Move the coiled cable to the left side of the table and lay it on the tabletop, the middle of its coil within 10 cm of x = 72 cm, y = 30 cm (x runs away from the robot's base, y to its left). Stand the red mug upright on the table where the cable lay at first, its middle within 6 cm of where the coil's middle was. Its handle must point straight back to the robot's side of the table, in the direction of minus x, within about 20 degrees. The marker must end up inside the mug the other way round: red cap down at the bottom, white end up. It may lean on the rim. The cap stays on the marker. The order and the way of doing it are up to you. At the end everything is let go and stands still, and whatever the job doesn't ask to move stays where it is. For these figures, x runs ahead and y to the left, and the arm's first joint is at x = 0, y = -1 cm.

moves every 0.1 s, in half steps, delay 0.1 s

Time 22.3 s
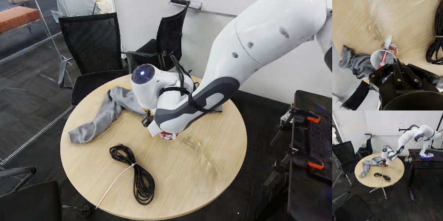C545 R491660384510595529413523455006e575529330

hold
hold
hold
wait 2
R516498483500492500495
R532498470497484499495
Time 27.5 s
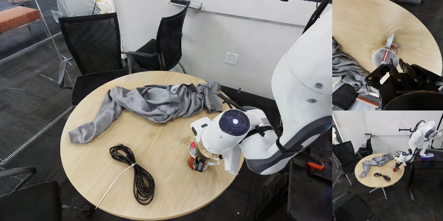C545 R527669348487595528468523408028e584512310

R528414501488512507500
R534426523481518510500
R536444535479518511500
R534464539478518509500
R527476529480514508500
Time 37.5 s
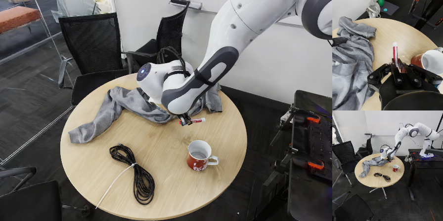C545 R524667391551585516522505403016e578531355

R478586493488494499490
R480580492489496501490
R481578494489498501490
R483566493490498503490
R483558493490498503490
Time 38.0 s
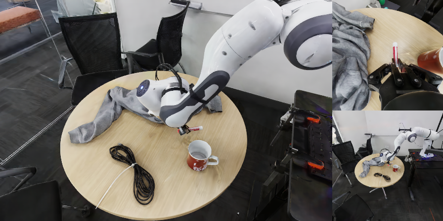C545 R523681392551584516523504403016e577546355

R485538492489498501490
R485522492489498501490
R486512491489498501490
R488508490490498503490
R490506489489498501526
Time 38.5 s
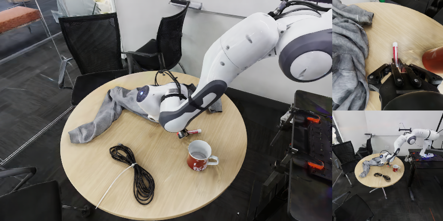C545 R522685392551584516523504403016e578552355

R492506489489498501526
R493486488490498503526
R497464490491500505517
R509454495490500519508
R521448498487500532500
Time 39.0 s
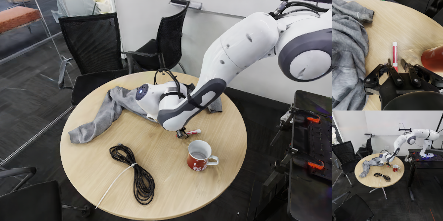C545 R520684392549586514525502403042e579549357

R539454497484502542500
R560460493482502548500
R573464489481502550500
R579466483482500552500
R579466479482500552500
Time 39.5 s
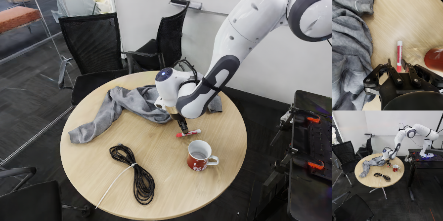C545 R522683397521598506524501403042e583532366

R575464479483498550500
R562464476487498536500
R552464479490498532500
R542464480493498531500
R535468481493498531500
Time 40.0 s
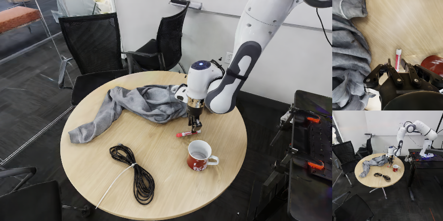C545 R529682397496600499524500403042e591524378

R535470484494500523500
R535472486494500523500
R533472489493500526500
R529474487495498521500
R529476487496498518500
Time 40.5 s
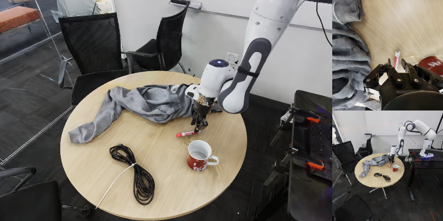C545 R532681397481598495524500403042e597523385

R525480487497498515500
R518482484498498513500
R516486483497500508500
R513488482
R511488483
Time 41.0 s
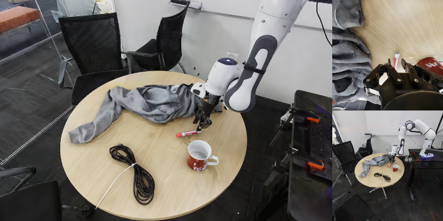C545 R534680397477597494524499403042e601523389

R511488483
R512490485
R514490488
R511490492
R508490498
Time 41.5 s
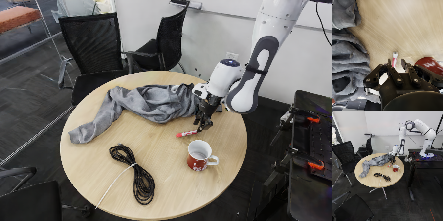C545 R535680395475597493524499403042e601522389

R504490503
R501490502
R499492503
hold
hold
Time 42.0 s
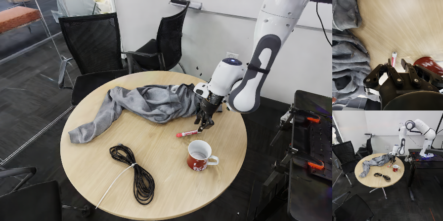C545 R535678395474596493524500403042e602521389

R502504499
R502504499
R502504499
R500504500
R500504500
R500504500
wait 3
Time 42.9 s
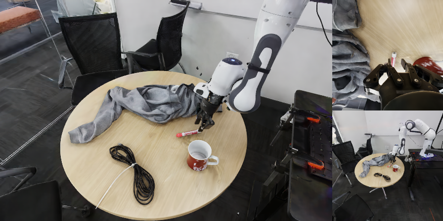C545 R536678395475597493524499403042e602521389

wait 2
R494518501
R489534501
R488544502
R486550503
R486552503
R487550505
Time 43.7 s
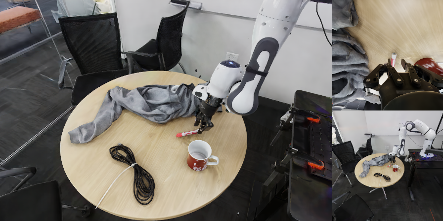C545 R534683394476597492524498403042e601525389

R489538506
R490528507
R493518508
R496514509
R497512508503500501460
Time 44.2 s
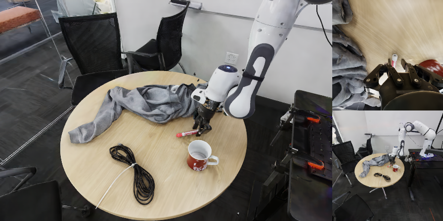C545 R533685394476597492524498403042e600528389

R497512506503500501460
R497512504503500501461
R496508502501500502471
R496506502501502502480
R498504501501502502483
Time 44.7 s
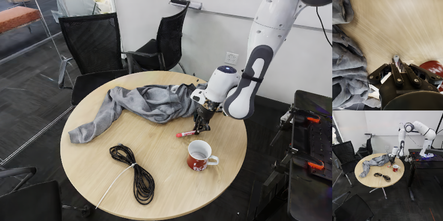C545 R533686395476597493525499403017e599529389

R498504501501502502483
R500504500501502502483
hold
R502504499
R502504499
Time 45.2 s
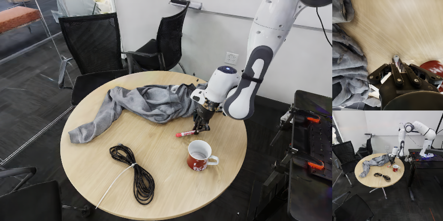C545 R533686395475597494525500403017e599529388

R502504499
R502504499
R502504499
R504482498
R504462498
R505422493502500487490
R509384486506500477490
R515348476509500461490
R519364476506502465490
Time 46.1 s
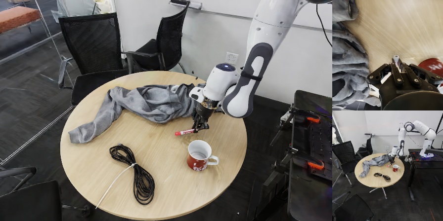C545 R531680395480598495525501403017e597523384

R527352470508502460490
R540358465510502454490
R550358462511504447490
R550364453512504446490
R548370445514504445490
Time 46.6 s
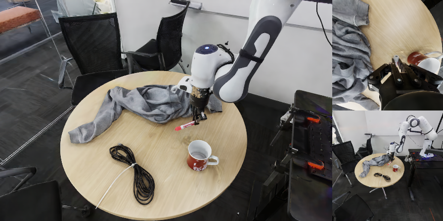C545 R532659389507600501526500403017e594504368

R546388442514504445490
R545404440516504444490
R543422436517504446490
R543436435517504446490
R538448439516504449490
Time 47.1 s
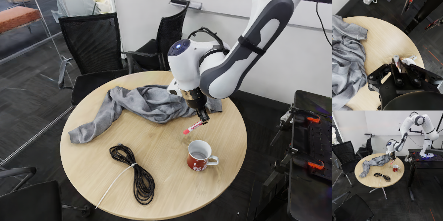C545 R537645374539592509526498403017e592497353

R534458448514504454490
R526470459514504461490
R519480481511504474490
R518482486508504477490
R518478491508506477490
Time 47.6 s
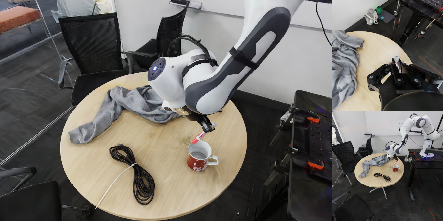C545 R541642364556581515527499404017e587501346

R518474491509506479490
R514474488508506480490
R512474489507504483490
R514474488507504483490
R514474488508506485490
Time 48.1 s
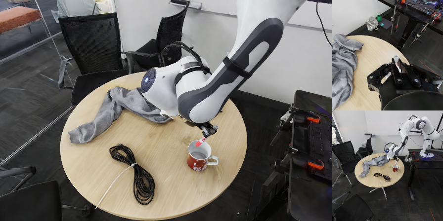C545 R542641361563576517527499404017e585505344

R514474488508506485490
R512474493505506488490
R511474499504506491490
R511474503503506492490
R510474506503506494490
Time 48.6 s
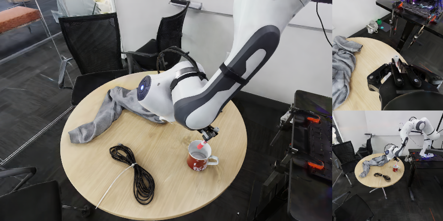C545 R542641359566573518527499404017e583507342

R510474506503506494490
R512476505503506494490
R509478504503504496490
R506484503
R505490502
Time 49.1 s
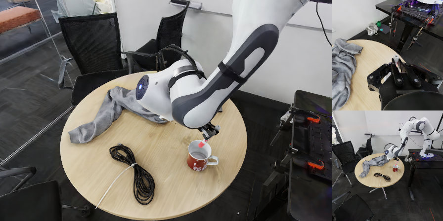C545 R543639359568571518525500403017e583507342

R504492500
R504492498
R503492496
R503494496
R504498498
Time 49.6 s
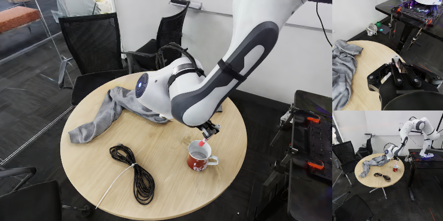C545 R543638359568571517524500403017e584507343

R506500499
R507502501
R505502502
hold
hold
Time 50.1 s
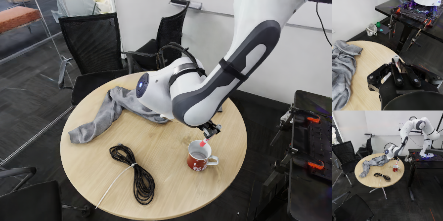C545 R544637359569570517524500403017e584506343

R496502502
R496502502
R496502502
R496504502
R496504502
R496504502
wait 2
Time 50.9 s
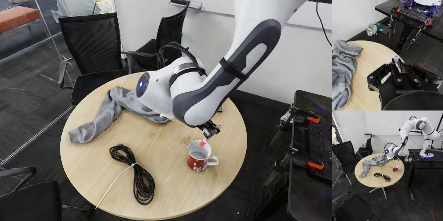C545 R544637359568571517524500403017e584507343

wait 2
R494524501
R488546499
R483574498
R478596498
R471606497
R465610498
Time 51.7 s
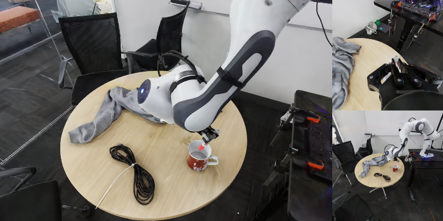C545 R543647358568572516524499403017e581512343

R465598498
R466584500
R469568501
R470558502
R474540502
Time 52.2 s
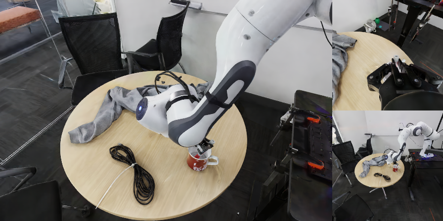C545 R540660357568572516524499403017e577523343

R480528504
R484518504
R487512505
R488510504504498495523
R493508504504498495523
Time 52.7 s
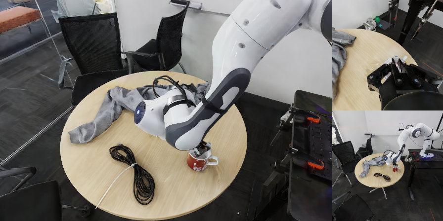C545 R538663357567572516524499403017e576528343

R482490500504500495523
R471472497503500496515
R455444492500500504512
R444422489497500511506
R458408488491502525520
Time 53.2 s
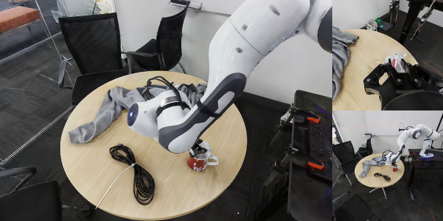C545 R532660357567572519525502403045e577527342

R477396490486502537515
R496394488482502548527
R520394487480502551519
R538400487479502547520
R548410484479502542512
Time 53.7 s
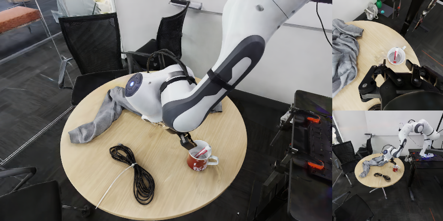C545 R522646358545588515525504403074e583510343

R551428480484500533514
R548442479484500526506
R541460479486500516500
R534474480488500511500
R527482483490500507500
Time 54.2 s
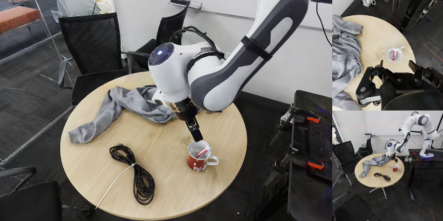C545 R525637357533594511524503403088e592495346

R524486485489498506500
R521488484489500506500
R519486485491500505500
R519486490493500504500
R521490493
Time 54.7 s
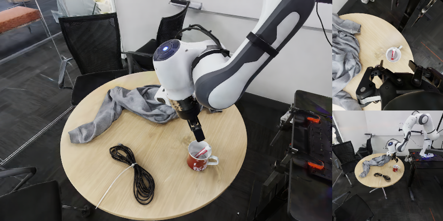C545 R526636356530595509524501403088e594492346

R518496495
R512504496
R505506497
R499506498
R496504500
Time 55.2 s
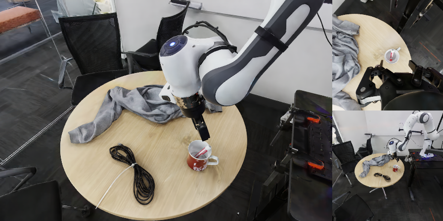C545 R529635355530595507524500403088e596490346

R494504501
R494504501
R494504501
R494504501
R494504501
R494504501
R494504501
R496504500
R496504502
R498504501
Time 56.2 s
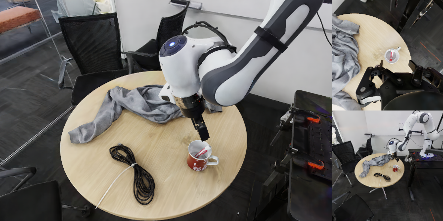C545 R528635355530595507524500403088e596490346

hold
hold
hold
hold
hold
